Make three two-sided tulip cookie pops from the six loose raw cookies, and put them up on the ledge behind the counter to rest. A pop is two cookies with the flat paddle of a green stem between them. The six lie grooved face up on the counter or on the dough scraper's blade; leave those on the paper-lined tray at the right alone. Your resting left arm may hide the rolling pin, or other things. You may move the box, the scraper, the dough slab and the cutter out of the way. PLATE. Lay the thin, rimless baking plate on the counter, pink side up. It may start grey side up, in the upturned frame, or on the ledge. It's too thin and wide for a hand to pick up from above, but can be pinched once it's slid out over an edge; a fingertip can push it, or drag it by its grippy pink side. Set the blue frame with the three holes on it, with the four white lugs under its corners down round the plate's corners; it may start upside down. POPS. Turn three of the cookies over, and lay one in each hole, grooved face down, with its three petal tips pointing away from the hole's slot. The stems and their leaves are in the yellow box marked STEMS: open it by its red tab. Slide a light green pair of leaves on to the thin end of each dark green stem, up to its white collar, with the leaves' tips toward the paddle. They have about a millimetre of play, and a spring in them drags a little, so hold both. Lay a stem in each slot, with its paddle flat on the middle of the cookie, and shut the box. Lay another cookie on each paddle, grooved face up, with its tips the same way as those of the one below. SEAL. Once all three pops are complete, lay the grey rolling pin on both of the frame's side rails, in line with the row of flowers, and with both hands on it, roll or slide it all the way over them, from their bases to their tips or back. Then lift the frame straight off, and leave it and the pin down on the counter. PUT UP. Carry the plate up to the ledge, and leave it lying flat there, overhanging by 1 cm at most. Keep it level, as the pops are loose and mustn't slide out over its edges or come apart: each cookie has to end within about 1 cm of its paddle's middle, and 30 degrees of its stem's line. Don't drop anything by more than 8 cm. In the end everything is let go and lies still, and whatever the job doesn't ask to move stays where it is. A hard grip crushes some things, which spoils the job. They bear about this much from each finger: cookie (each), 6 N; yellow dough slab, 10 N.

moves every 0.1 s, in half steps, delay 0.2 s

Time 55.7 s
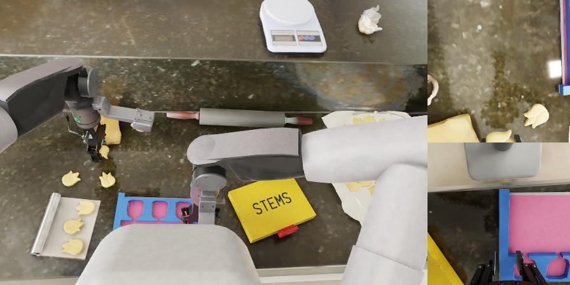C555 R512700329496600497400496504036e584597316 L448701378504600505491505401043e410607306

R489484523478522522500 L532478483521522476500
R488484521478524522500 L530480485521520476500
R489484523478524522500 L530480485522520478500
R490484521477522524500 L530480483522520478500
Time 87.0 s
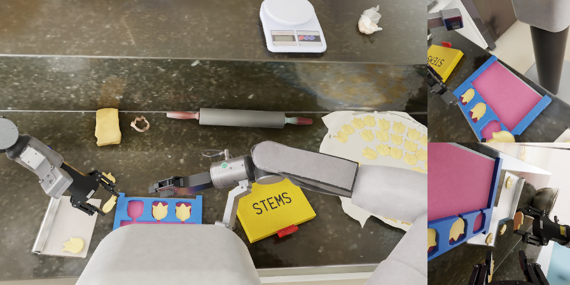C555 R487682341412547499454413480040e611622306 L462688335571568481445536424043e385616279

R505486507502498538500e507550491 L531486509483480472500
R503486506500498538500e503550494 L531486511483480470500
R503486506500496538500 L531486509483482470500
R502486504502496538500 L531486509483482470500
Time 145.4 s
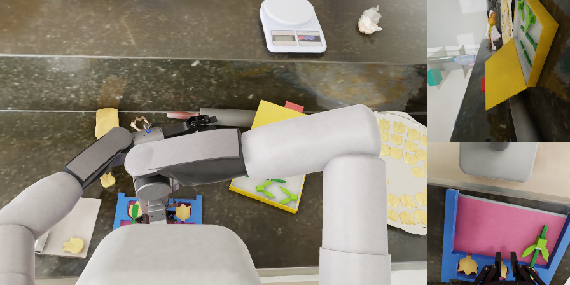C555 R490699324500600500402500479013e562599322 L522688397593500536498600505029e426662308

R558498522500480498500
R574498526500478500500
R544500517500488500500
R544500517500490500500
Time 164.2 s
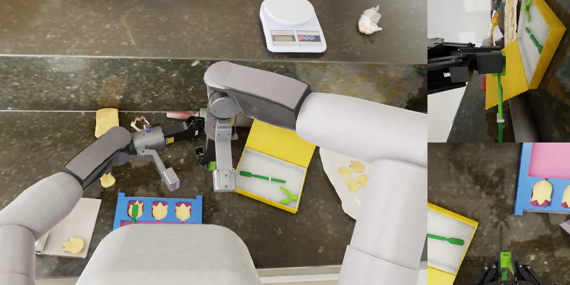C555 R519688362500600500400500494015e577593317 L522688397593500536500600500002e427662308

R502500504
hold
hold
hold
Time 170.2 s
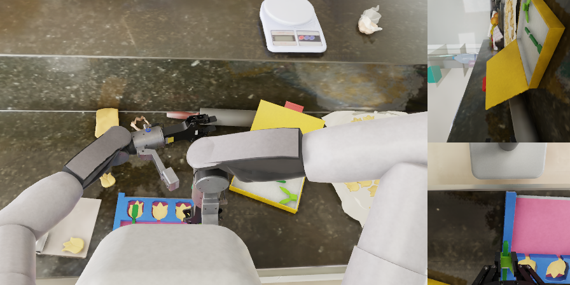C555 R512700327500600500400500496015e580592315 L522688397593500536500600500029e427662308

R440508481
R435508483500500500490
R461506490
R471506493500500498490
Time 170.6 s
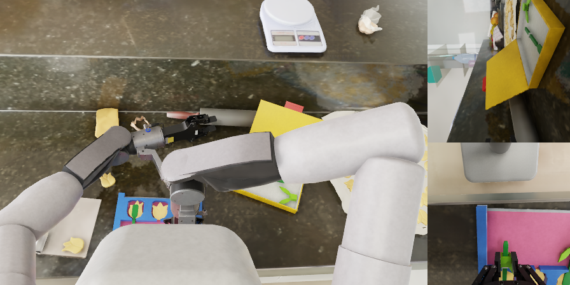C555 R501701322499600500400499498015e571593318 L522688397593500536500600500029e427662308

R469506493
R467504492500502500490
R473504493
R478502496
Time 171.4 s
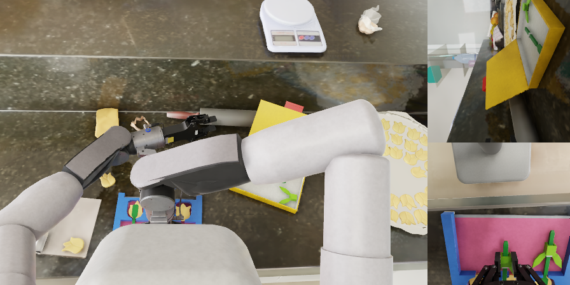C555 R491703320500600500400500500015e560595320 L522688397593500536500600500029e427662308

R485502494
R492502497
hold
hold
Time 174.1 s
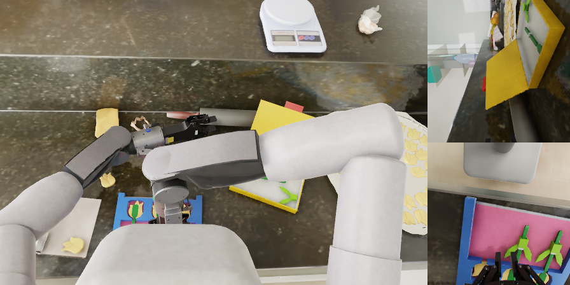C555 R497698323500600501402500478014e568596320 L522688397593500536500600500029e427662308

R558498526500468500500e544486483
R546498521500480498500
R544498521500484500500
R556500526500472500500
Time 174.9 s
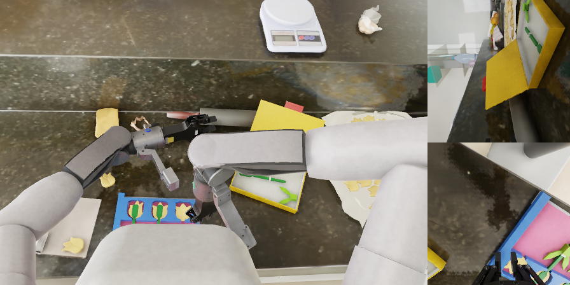C555 R516698332500600501415500447014e585596316 L522688397593500536500600500029e427662308

R549504527498480502500
R555502532498474502500
R551502532498482500500
R549504529500482500500
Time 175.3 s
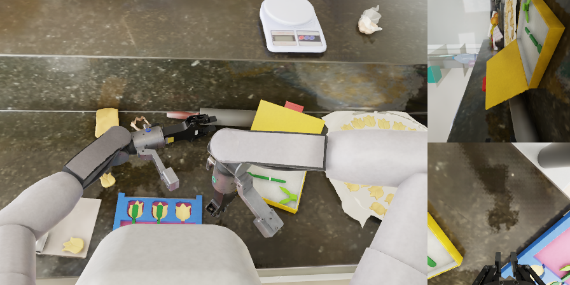C555 R526698338500600501427501431014e593601313 L522688397593500536500600500029e427662308

R556504536500476502500
R555506532498478502500
R570500540498476498500e499442476
R577498549500474496500e511470477
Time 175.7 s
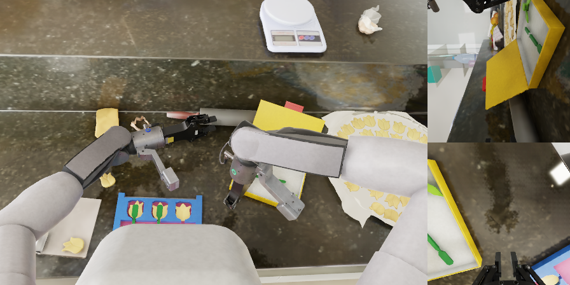C555 R535699344498600501438500421014e601605311 L522688397593500536500600500029e427662308

R579500549500474498500
R577502547498474498500
R576502544498474498500e504478484
R566500541500480498500
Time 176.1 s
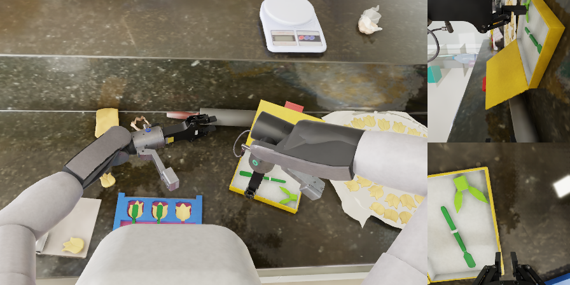C555 R547700352499600501454500411014e602600307 L522688397593500536500600500029e427662308

R541500527500490498500
R534500522500490498500
R532500522500488500500e517518496
R534500522500490500500e523526496
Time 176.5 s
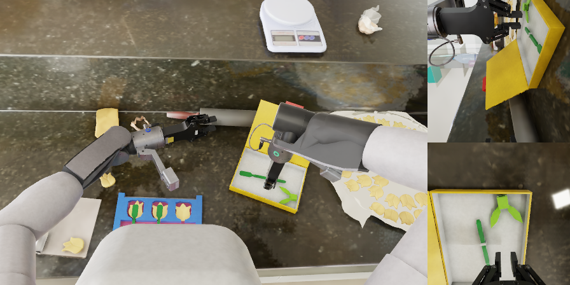C555 R558701358500600500467500406014e602597305 L522688397593500536500600500029e427662308

R520504516500494502500
R517502512500494500500
R515500510
R517500510500496500500e514520498
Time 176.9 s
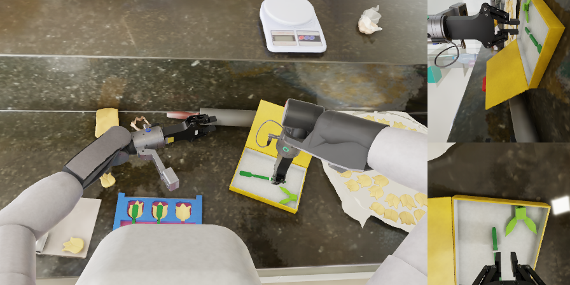C555 R563701362500600500474500403014e605600305 L522688397593500536500600500029e427662308

R515500512e514522498
R509504507500498502500
R511502507500496500500
R510500505
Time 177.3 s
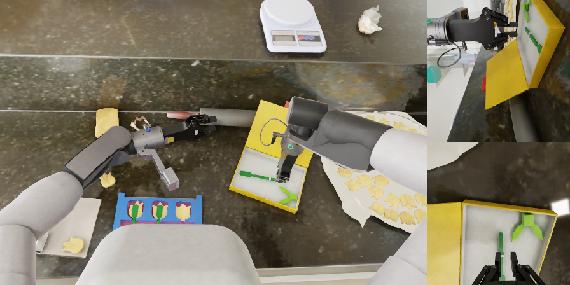C555 R566701364500600500477500403014e606602305 L522688397593500536500600500029e427662308

R508500503
R504500502
hold
hold
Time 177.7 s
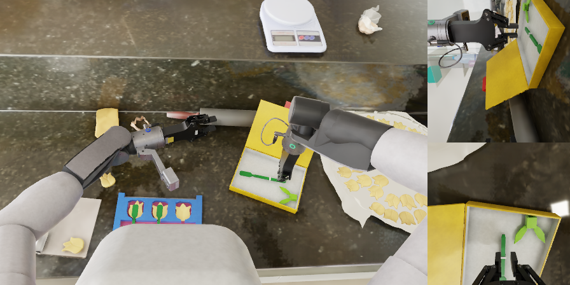C555 R566701365500600500479500402014e606602305 L522688397593500536500600500029e427662308

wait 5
R502514500
R502528500
R502530498
R500524496
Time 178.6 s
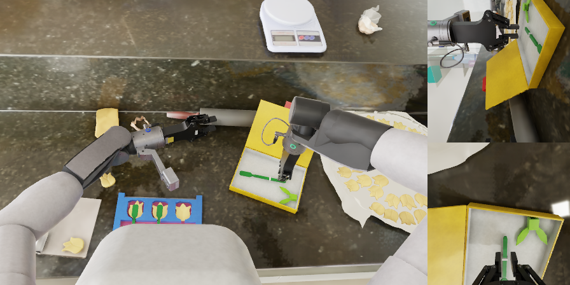C555 R567702365500600500478500402014e606603305 L522688397593500536500600500029e427662308

R498522498
R498522500
R498512500500498500486
R498504500500498500486
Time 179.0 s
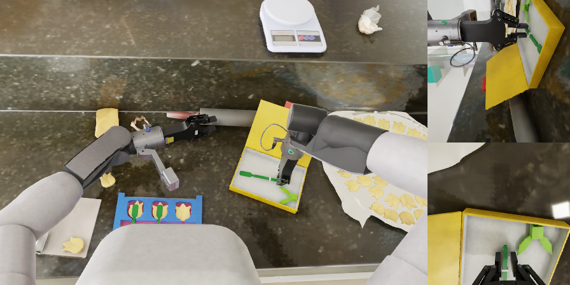C555 R568707365500600500478500402014e606605306 L522688397593500536500600500029e427662308

R498500500500500500494
R498500500500500500494
R498500500500500500494
R500476500
R502450498
R496444504502508500494
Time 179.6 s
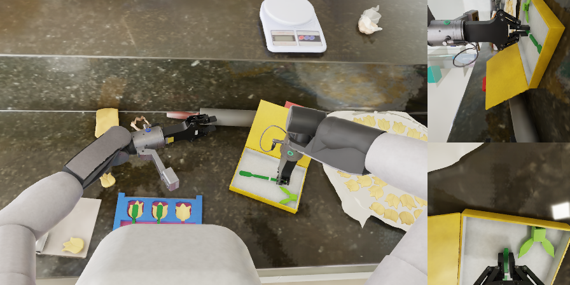C555 R567708365500600500479500402006e606605306 L522688397593500536500600500029e427662308

R489452505502514500494
R473468507502524502494
R461478510502532502494
R457488509502536500494
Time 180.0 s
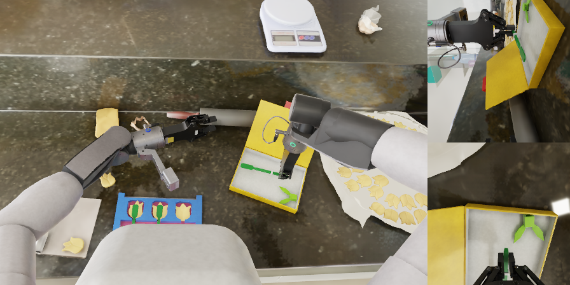C555 R566699365500600500471500404006e606602305 L522688397593500536500600500029e427662308

R457492509500536500494
R455492507500536502494
R457492509502536502494
R461490510502534498494
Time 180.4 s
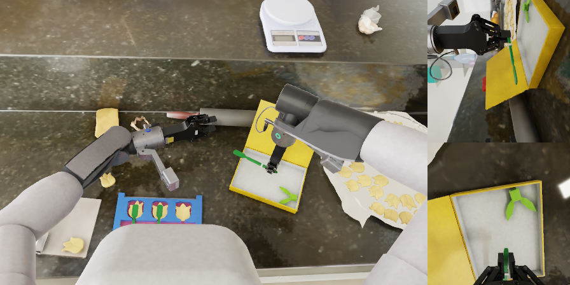C555 R558696366499600500447500415006e603603308 L522688397593500536500600500029e427662308

R468486515502536496494
R466486514502536496494
R466488514502536496494
R464490512502536498494
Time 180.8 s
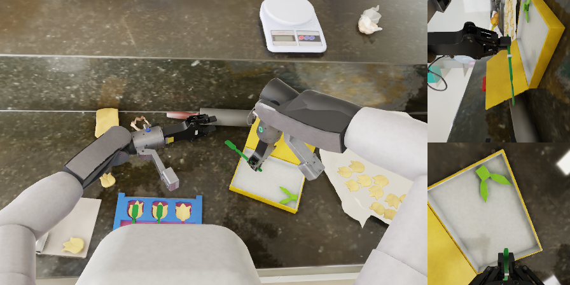C555 R548695368498600501426499432006e594597311 L522688397593500536500600500029e427662308

R468488515504536498494
R468486515504536496494e451474505
R468486515502536496494e457484505
R461488512502536500494
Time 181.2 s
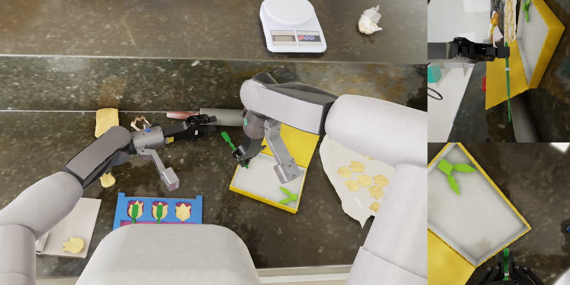C555 R540693369498600502411499455006e583590313 L522688397593500536500600500029e427662308

R462490512502536498494
R464488512502532496494e467498507
R462490512502530498494e481508510
R457496507502520502494
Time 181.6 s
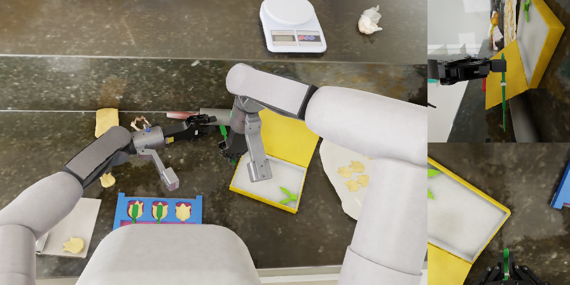C555 R532691371499600503402500480006e574587314 L522688397593500536500600500029e427662308

R465498506500510500494
R470498503500506500494e500522514
R484500502e521530514
R482502498
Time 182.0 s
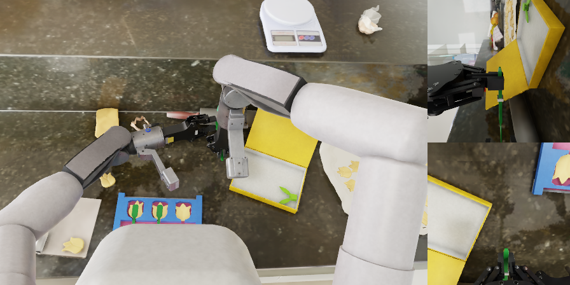C555 R525689373500600504400500493006e570588315 L522688397593500536500600500029e427662308

R484502500
R482500502e509526513
R484500502e515530514
R482502500
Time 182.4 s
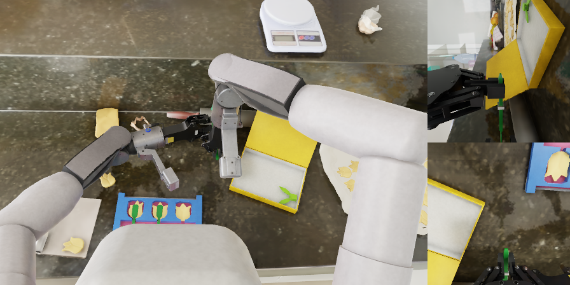C555 R522690373500600504400500494006e572592317 L522688397593500536500600500029e427662308

R484500500
R488500501
R494500501e502510504
Re506510505
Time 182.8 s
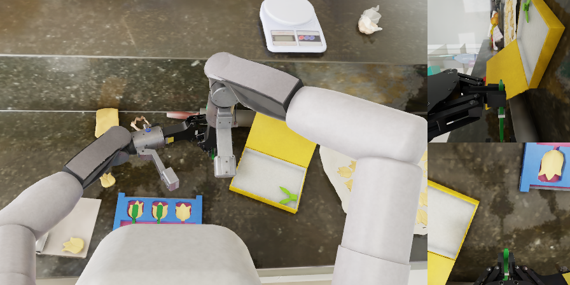C555 R520690373500600504400500494006e572595319 L522688397593500536500600500029e427662308

hold
hold
hold
hold
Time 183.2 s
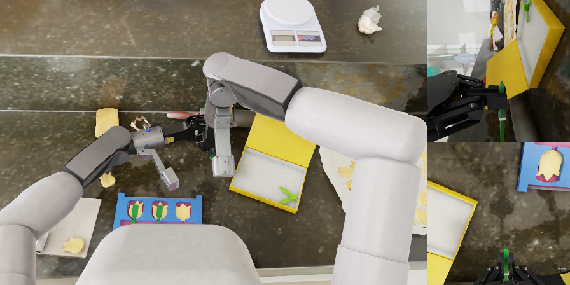C555 R519690373500600504400500494006e573596319 L522688397593500536500600500029e427662308

L500500500500500500471
L500500500500500500471
L500500500500500500482
hold
hold
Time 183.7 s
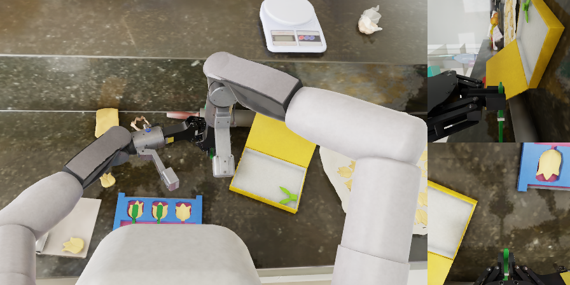C555 R519690373499600504400500494006e573596319 L522688397593500536500600500002e427662308

hold
R500500500500500500516
R500500500500500500516
R500500500500500500513
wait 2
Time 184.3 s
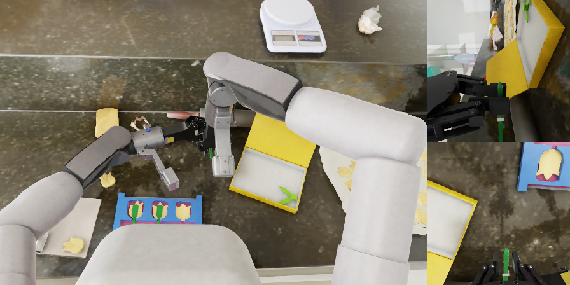C555 R519690373499600504400500494020e573596319 L522688397593500536500600500002e427662308

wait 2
R501482494
R499464490
R522474486500484500500
R542494482500466498500
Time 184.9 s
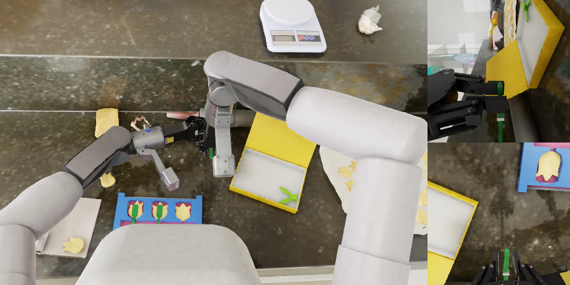C555 R519688372500600503400500495021e574596319 L522688397593500536500600500002e427662308

R557508478498462500500
R553508476498462502500
R553508476498464502500
R551510473496462500500
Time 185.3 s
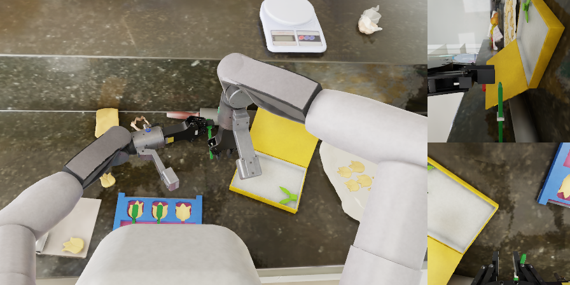C555 R528687370500600504404501472021e582595316 L522688397593500536500600500002e427662308

R551510475496462500500e550514481
R549512475498462502500e519462470
R557508474498462500500
R565506475498460498500e520462464
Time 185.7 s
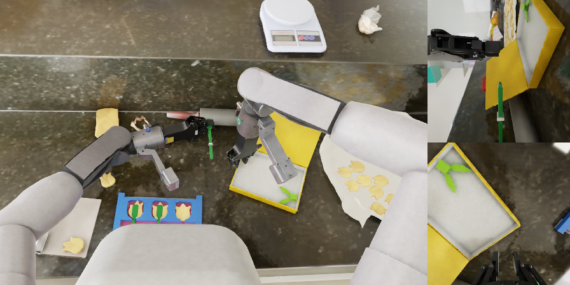C555 R538689366499600503415501447021e592598313 L522688397593500536500600500002e427662308

R569506471496458498500
R567508471496458498500
R563510471496458500500
R558510470498458500500
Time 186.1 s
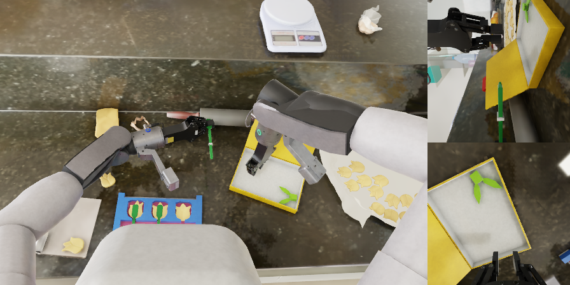C555 R549690362500600502432502427021e597593307 L522688397593500536500600500002e427662308

R560510470498460500500
R559508474498462500500
R557506478498466498500
R550506479498470498500e541520470
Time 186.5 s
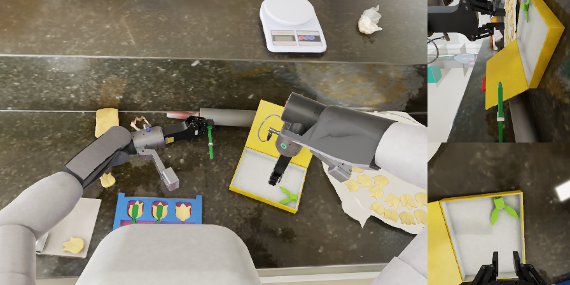C555 R561693357499600501457501410021e604593301 L522688397593500536500600500002e427662308

R532504483498478500500e539526476
R517512488498488504500
R513518491500492502500
R515520492
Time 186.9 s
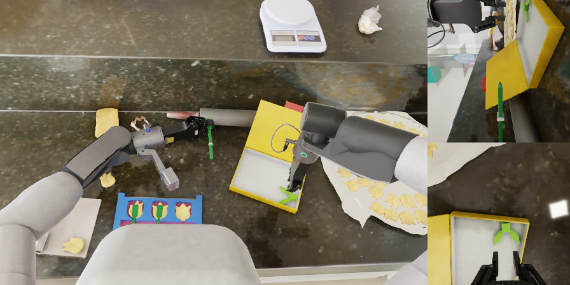C555 R570694355500600501476501403021e611595295 L522688397593500536500600500002e427662308

R511518491498496500500e521532494
R509516493e523536494
R503514492498498502500
R507512493500496502500
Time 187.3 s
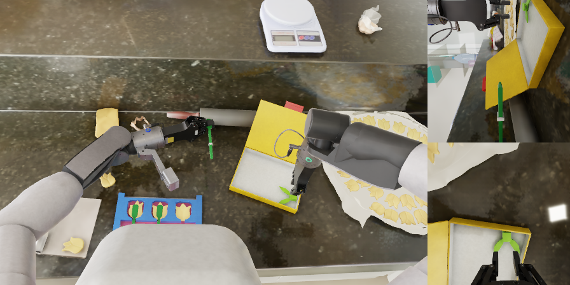C555 R573697354501600501480501402021e614598294 L522688397593500536500600500002e427662308

R507512495
R507510495498498500500
R502506496
R502502498e504506498
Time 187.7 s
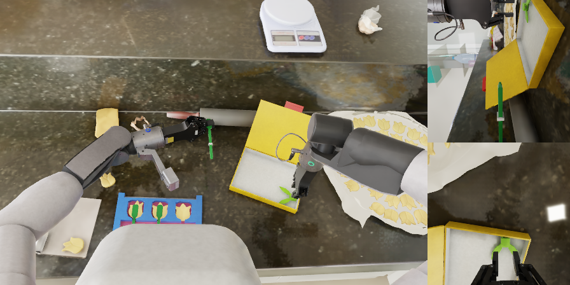C555 R574699353499600500481500402021e616602293 L522688397593500536500600500002e427662308

hold
hold
hold
hold
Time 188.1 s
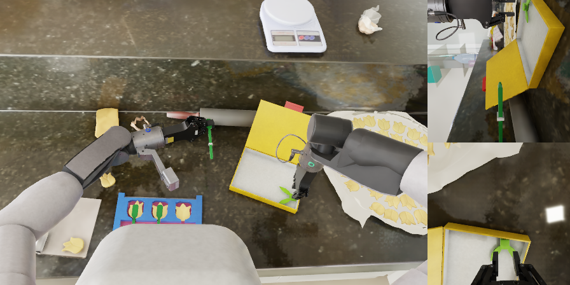C555 R574700353500600500482500402021e616602293 L522688397593500536500600500002e427662308

hold
R500506500500500500518
R500512500500502500518
R500514498500502500511
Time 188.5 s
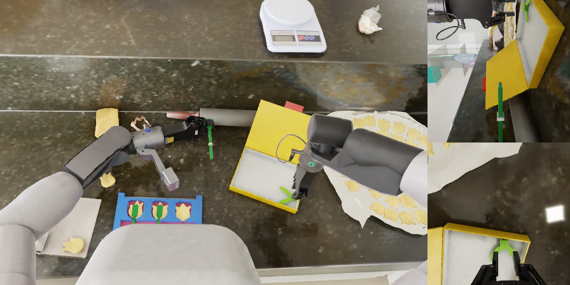C555 R574700353500600500482500402024e616602293 L522688397593500536500600500002e427662308

R500514498
R500516498
R498516498
R498516500
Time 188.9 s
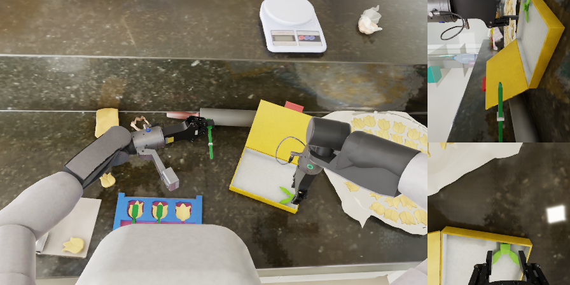C555 R575702353500600500481500402038e616604294 L522688397593500536500600500002e427662308

R498516500
R498516500
R498516500
R492510501e502514504
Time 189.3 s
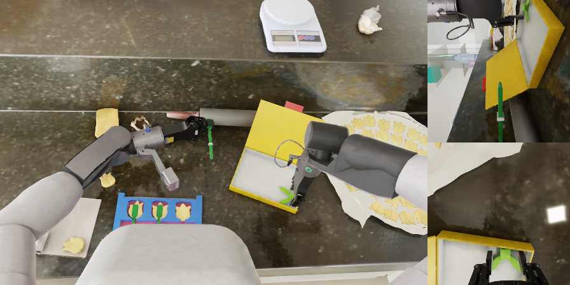C555 R575706353500600500481500402038e616605295 L522688397593500536500600500002e427662308

R486504500e499512506
R484502502
R484502502
R496500502
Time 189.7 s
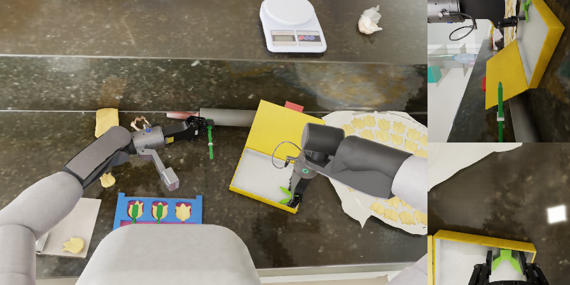C555 R573707353500600500481500402038e616607296 L522688397593500536500600500002e427662308

R506500499
R512500497
R513500495
R508500497500502500462
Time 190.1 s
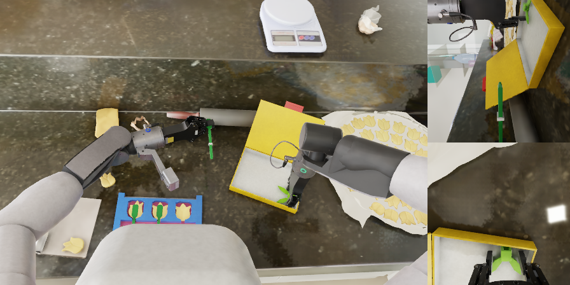C555 R573707353500600500481500402038e616607296 L522688397593500536500600500002e427662308

R502500498500500500462
R500500498500500500475
R498500498500500500486
R498500498500500500486
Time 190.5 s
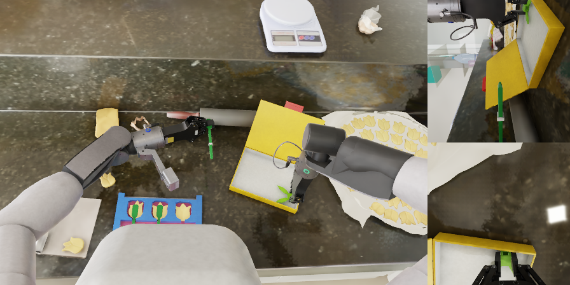C555 R575707353500600500480500402014e616607295 L522688397593500536500600500002e427662308

R498500500500500500486
R498474502
R496448504
R483442508502508500490
